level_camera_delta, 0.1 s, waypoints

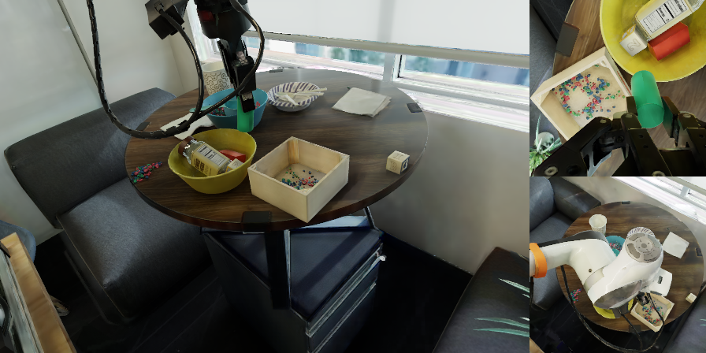R -59 214 497, 6 100 5, -31 -3 95, 29. Camera 386, -7 61 79, 99 12 0

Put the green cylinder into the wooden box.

R573500454496540499471
